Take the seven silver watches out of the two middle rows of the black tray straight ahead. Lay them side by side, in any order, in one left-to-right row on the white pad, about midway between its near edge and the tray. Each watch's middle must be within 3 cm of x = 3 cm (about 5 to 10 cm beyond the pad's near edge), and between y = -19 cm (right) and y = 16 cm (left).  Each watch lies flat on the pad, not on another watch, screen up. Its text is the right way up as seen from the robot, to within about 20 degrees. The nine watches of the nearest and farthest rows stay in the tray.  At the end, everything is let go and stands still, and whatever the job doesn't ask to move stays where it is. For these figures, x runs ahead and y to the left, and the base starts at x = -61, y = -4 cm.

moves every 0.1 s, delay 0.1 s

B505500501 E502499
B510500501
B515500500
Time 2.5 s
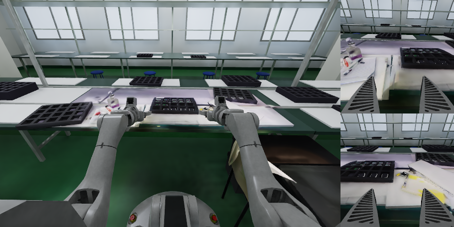C531 R563611440502544590600500498119e552592284 L453612439503544590600497498119e438593284 E500530

B519500500
B522500500
B522500500
B523500500
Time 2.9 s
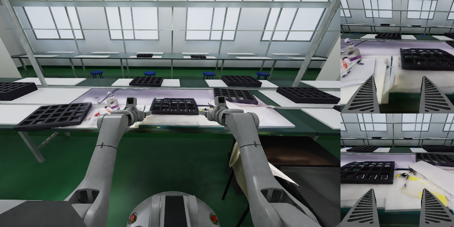C531 R564611442502544590600500498119e552592285 L453612441503544590600497498119e439593285 E500530

B523500500
B523500500
B523500501
B523500500
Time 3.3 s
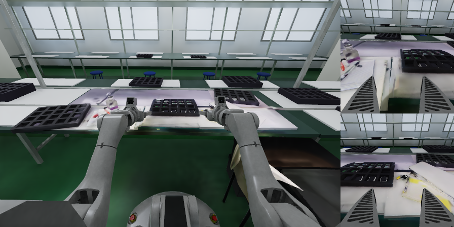C530 R564607446500544590600500500119e554588288 L453608443502544590600497499119e441589287 E500530

B523500500
B523500501
B523500500
B523500500
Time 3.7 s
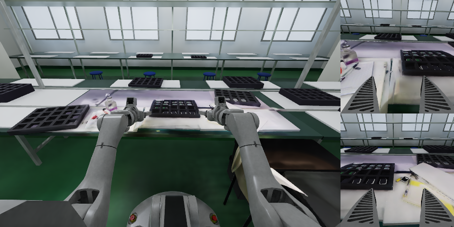C531 R565610445501544590600500498119e553591287 L454611443503544590600497498119e440592287 E500530

B523500500
B523500500
B522500500
B522500501
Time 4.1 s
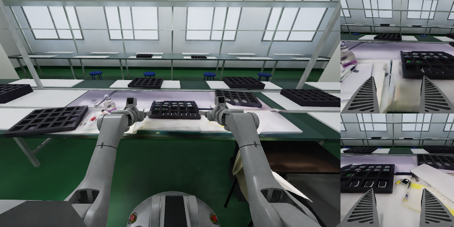C531 R563611442501544590600500499119e553593285 L453613440502544590600497499119e440593284 E500530

B522500501
B523500500
B523500500
B523500500
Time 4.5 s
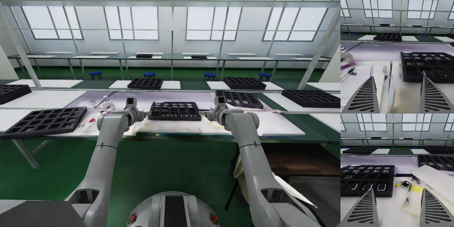C530 R562612446502544590600500498119e550593289 L451613445503544590600497498119e436594290 E500530

B523500501
B523500500
B523500500
B523500501
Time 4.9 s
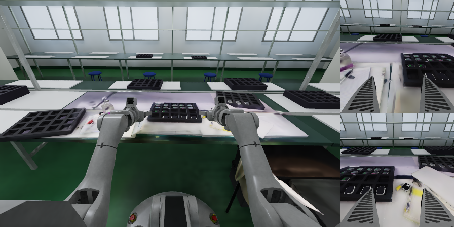C530 R562611443503544590600500497119e548593286 L451613443504544590600497497119e435593288 E500530

B523500500
B523500500
B523500501
B523500501
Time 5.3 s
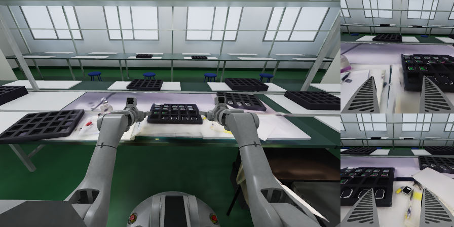C531 R569610445501544590600500498119e557591288 L458611444503544590600497498119e444592288 E500530

B523500500
B523500500
B522500501
B522500500
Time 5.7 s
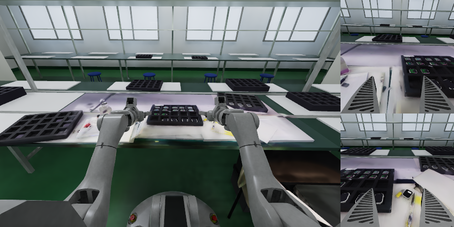C530 R563609443501544590600500498119e552590286 L453610442503544590600497498119e438591286 E500530

B522500500
B523500500
B523500500
B523500500
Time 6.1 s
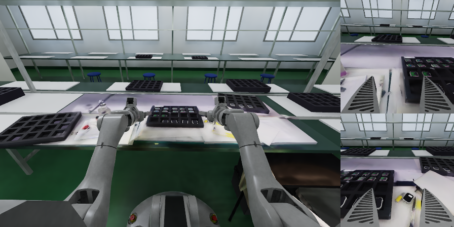C531 R563611441501544590600500499119e552593284 L453613439503544590600497498119e439593284 E500530

B523500501
B523500501
B523500500
B523500500
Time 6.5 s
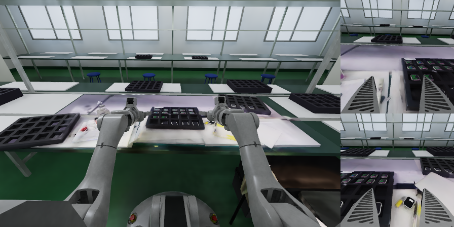C530 R563608442503544590600500497119e549590285 L452610442504544590600497496119e435590287 E500530

B523500500
B523500501
B523500501
B523500500
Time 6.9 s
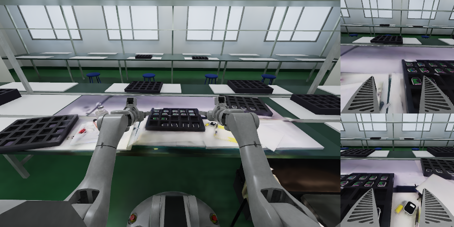C530 R565607443503544590600500497119e551589286 L454609443504544590600497496119e437589288 E500530

B523500500
B523500500
B523500500
B523500501
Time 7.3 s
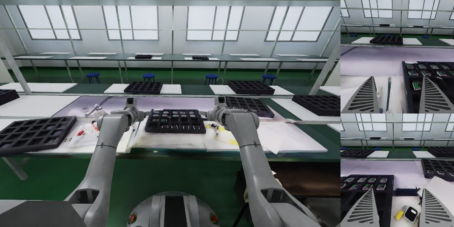C531 R563612440501544590600500499119e553593283 L453613438502544590600497499119e440594282 E500530

B522500501
B522500500
B522500500
B523500500
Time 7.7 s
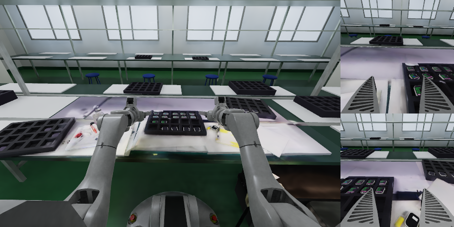C530 R562610446501544590600500499119e551591289 L452611444503544590600497498119e438592288 E500530

B523500500
B523500500
B523500501
B523500500
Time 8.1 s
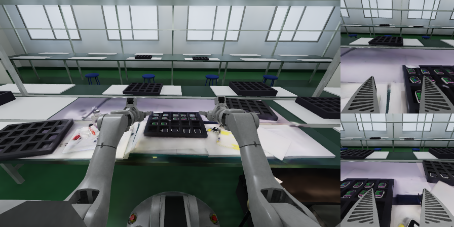C531 R564612445502544590600500498119e552593288 L453613444503544590600497498119e439594288 E500530

B523500500
B523500500
B523500500
B523500500
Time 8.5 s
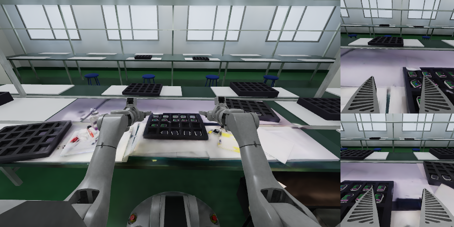C531 R564613442500544590600500500119e555594284 L454614439501544590600497500119e442595283 E500530

B523500501
B523500501
B523500500
B523500500
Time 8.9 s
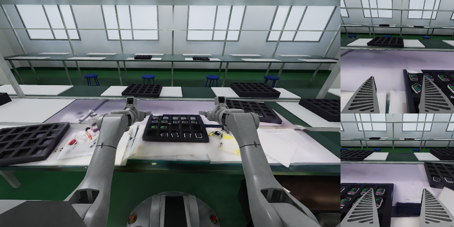C531 R563613442501544590600500498119e552594285 L453614441503544590600497498119e438595285 E500530

B523500500
B522500500
B522500500
B522500501
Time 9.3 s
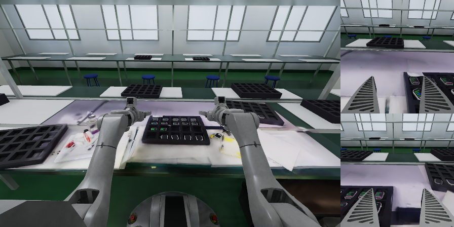C530 R568607442501544590600500499119e557588285 L457608440502544590600497499119e444589284 E500530

B523500501
B523500500
B523500500
B523500500
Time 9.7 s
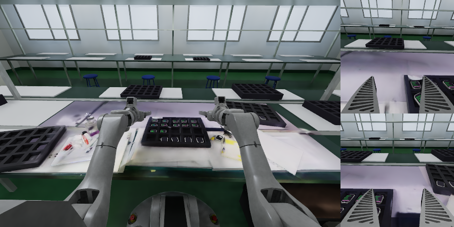C530 R565609444501544590600500498119e554590287 L455610443503544590600497498119e440591287 E500530

B523500500
B523500501
B523500501
B523500500
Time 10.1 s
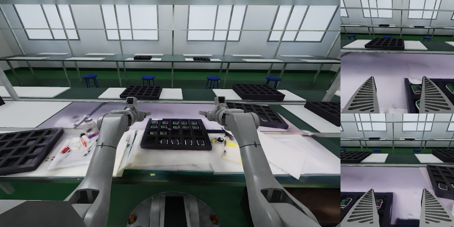C530 R565604446502544590600500498119e552585289 L454605446504544590600497497119e439586290 E500530

B523500500
B523500500
B523500500
B523500500
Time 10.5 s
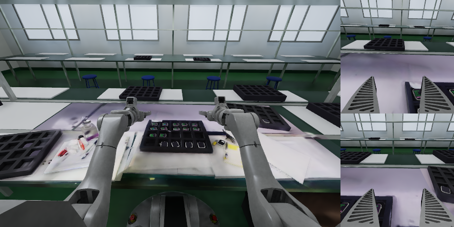C531 R565608446501544590600500499119e554589289 L455609445503544590600497498119e441590289 E500530

B523500500
B523500501
B523500500
B522500500
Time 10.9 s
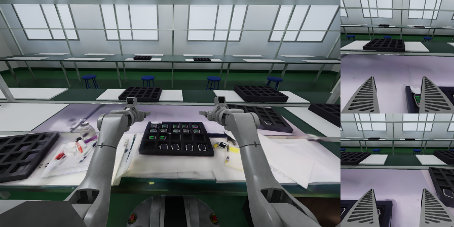C531 R563609445501544590600500499119e552590288 L452610443503544590600497499119e439591287 E500530

B522500500
B522500500
B523500500
B523500501
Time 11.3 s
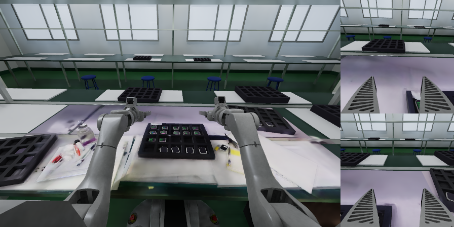C531 R563609443501544590600500499119e552590286 L452610441502544590600497499119e439591285 E500530

B523500501
B523500500
B523500500
B523500500
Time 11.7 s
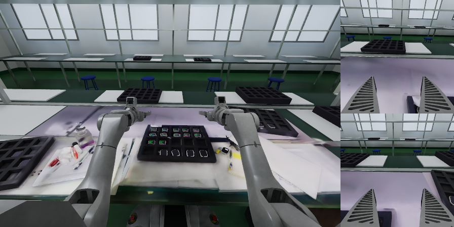C531 R564610442501544590600500499119e553591285 L454611441503544590600497498119e440592285 E500530

B523500500
B523500500
B523500501
B523500501
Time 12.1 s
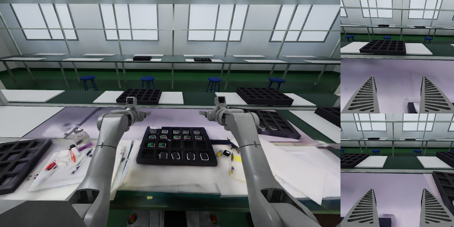C531 R562612443501544590600500499119e551593286 L451613441502544590600497499119e438594285 E500530

B523500500
B523500500
B523500501
B523500501
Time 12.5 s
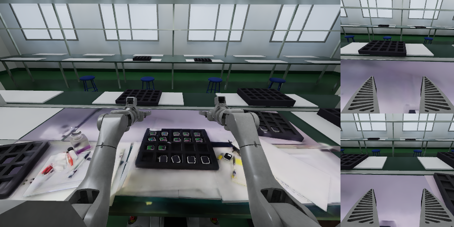C530 R565610440501544590600500499119e554591282 L455611438503544590600497498119e441592282 E500530

B518500500
B512501500
B508501500
hold
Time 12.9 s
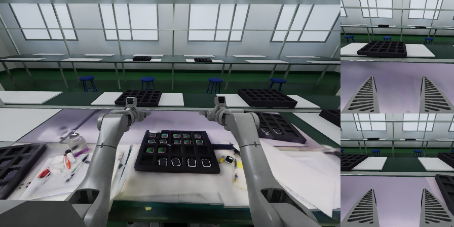C531 R564611441501544590600500499119e552593284 L453613439503544590600497498119e439593283 E500530

hold
hold
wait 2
L504501492494503501500
L508501484489505502500
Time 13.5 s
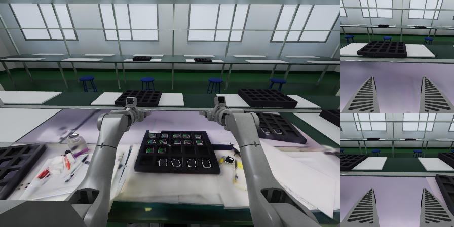C530 R564608445500544590600500500119e555590288 L454611441502547588600498498119e439589288 E500530

L514498474482509504500
L516499464479512505500
L507494479485507504500
L499498476479506508460e424416544
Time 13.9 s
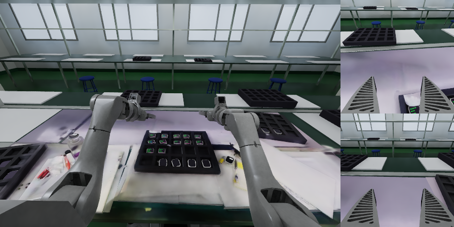C530 R564608445500544590600500500119e555590288 L462611431513564576599499485119e431580296 E500530

L504500464470509509460e432383560
L503502452466505509460e445378560
L494503443464498510460e444340558
L486504440470481509468e450300552
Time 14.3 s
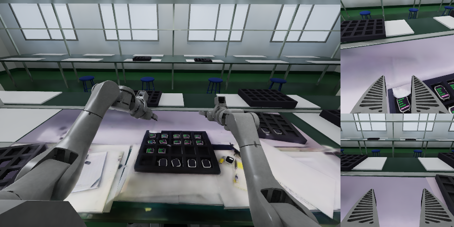C530 R564608445500544590600500500119e555590288 L477611427519574565596500472045e421563307 E500530

L467510438475462508491e477275549
L430528436477440507500e516272543
L391551435476420506500e558284535
L356571439476410507500e582310525
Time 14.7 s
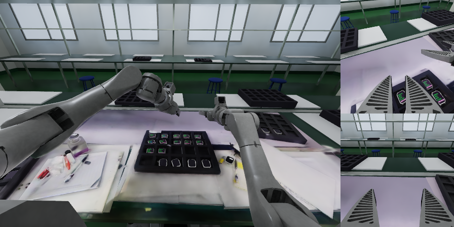C530 R564608445500544590600500500119e555590288 L515598419530571563591498459034e421533321 E500530

L330583446477402508500e598341518
L305581463479404512500e591370508
L285572484483408516500e578399501
L279557505488415519500e561429496
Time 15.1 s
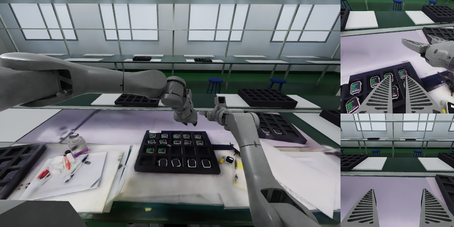C530 R564608445500544590600500500119e555590288 L523609402520581555597489481034e434507327 E500530

L301545516494429519500e545464497
L362529516499452514500e529493502
L459504511503485505500
L503499504
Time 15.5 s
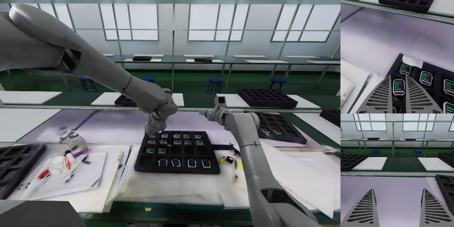C530 R564608445500544590600500500119e555590288 L474622404473584548591506542034e446495327 E500530

L501500502
hold
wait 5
L500504499500500500507
L499508498500500500507
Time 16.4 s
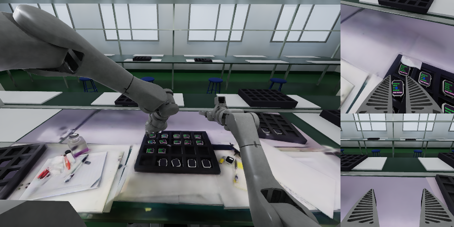C530 R564608445500544590600500500119e555590288 L474623405473583548591506542036e447496327 E500530

L499510498
L500507498
L500507498500501500496
L500509498
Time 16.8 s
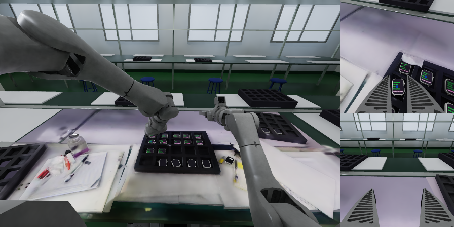C530 R564608445500544590600500500119e555590288 L474625404473583548591506542039e447498327 E500530

L500510497
L500510498
L500508500
L500506501
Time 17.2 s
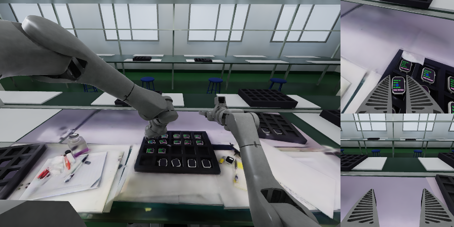C530 R564608445500544590600500500119e555590288 L473629403473584548591506542036e447500328 E500530

L500506501
L500507500
L500506500
L500504500
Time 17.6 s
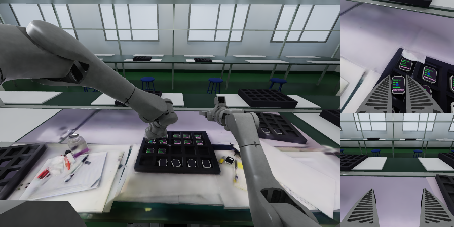C530 R564608445500544590600500500119e555590288 L473631403473583548591506542036e448501328 E500530

L500504500
L500503500
L501502499
L501502499
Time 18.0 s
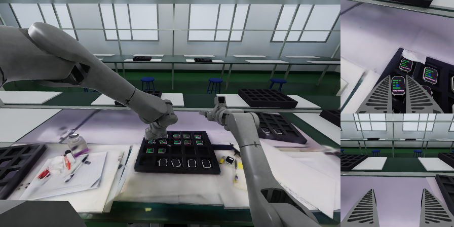C530 R564608445500544590600500500119e555590288 L473632404473583548591505542036e448502328 E500530

L501502499
L501502499
L501502499
L501502499
L501501499
L501502499
L501503499
L501503499499500500493
L501502499499500500493
L501502498499501500495
L501502498500501500495
L501502498500501500495
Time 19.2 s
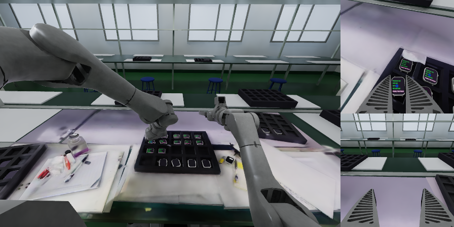C530 R564608445500544590600500500119e555590288 L473632404473583548591506542034e448502329 E500530

L501502498499500499505
L501502498
L501502498
L501502498
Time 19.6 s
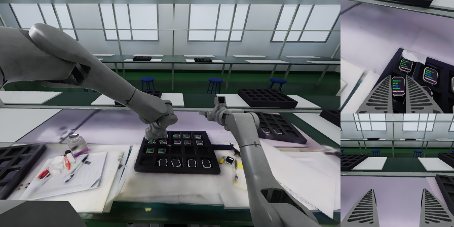C530 R564608445500544590600500500119e555590288 L473632404473583548591505542034e448502328 E500530

L501502498
L501501498
L501501498
L501502498
L501500499
L501498500
L501494502
L500489504
L499484504
L499481503
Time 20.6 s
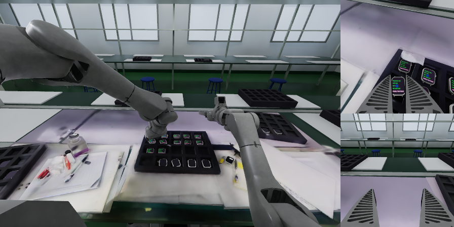C530 R564608445500544590600500500119e555590288 L474629405474584548591505542034e447500328 E500530

L499487500
L499494500
L498499499
L498499499
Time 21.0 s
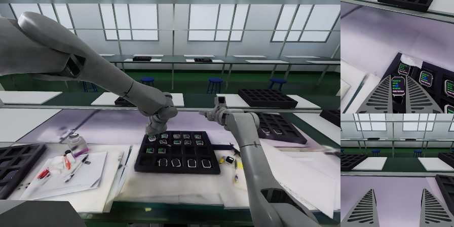C530 R564608445500544590600500500119e555590288 L474626405474584548591505542034e447498327 E500530

L498499499
hold
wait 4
L500488500
L500476500
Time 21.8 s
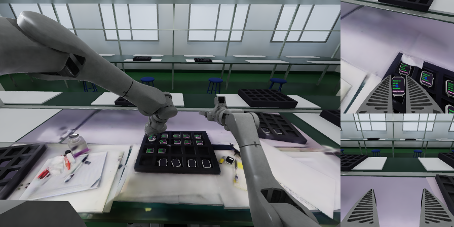C530 R564608445500544590600500500119e555590288 L473624405473584547591505542034e445496327 E500530

L497474483501504500500
L493480464501508500500
L490488450501510499500
L490494445502512497500
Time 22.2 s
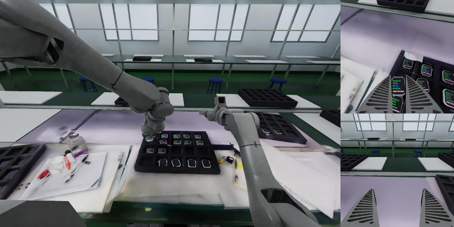C530 R564608445500544590600500500119e555590288 L471618391478584549594506533034e438488323 E500530

L491497441501512497500
L492497441501512497500e484478483
L493496442502512497500e493478485
L494494444502512497500
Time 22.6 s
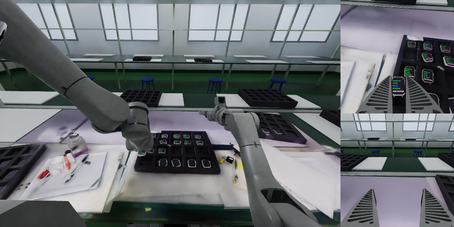C530 R564608445500544590600500500119e555590288 L465619366489584553599503516034e429482317 E500530

L495499444501513497500
L494504443501513497500
L498519462501508498500e529524522
L502533480501503499500e536545531
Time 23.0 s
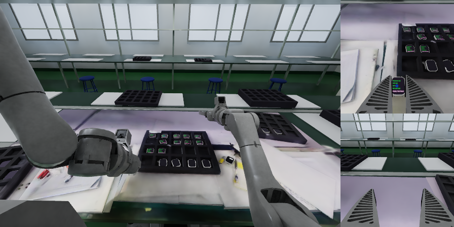C530 R564608445500544590600500500119e555590288 L462621347498584554600501502031e429481317 E500530

L503533491
L499527493
L499513498
L500500500
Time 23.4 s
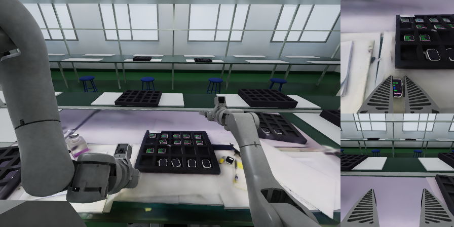C530 R564608445500544590600500500119e555590288 L463631344500583555600500500027e436494324 E500530

L500500500
hold
hold
hold
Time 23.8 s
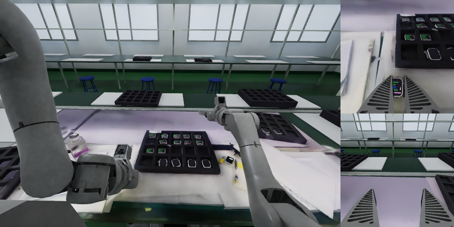C530 R564608445500544590600500500119e555590288 L463631343500584555600500500027e433495324 E500530

hold
L501497501
L501495501
L498494496500502500519
L495496491500504500519e408514464
L489499491499502500512e415513458
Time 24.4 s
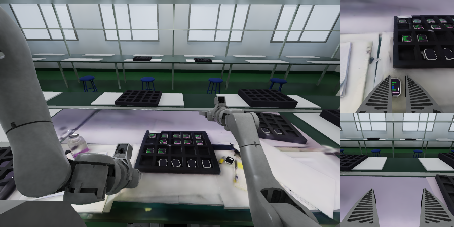C530 R564608445500544590600500500119e555590288 L464629342503583555600500495044e423496320 E500530

L491500495
L496499499
L499502500
L499505500e505504505
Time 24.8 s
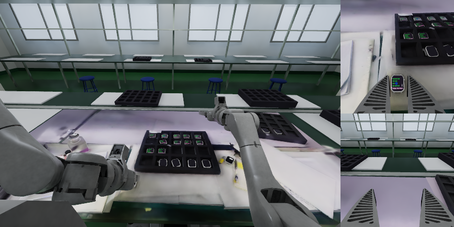C530 R564608445500544590600500500119e555590288 L462629341503584554600500495046e407499312 E500530

L499506499
L499506499
L499506499
L499505499
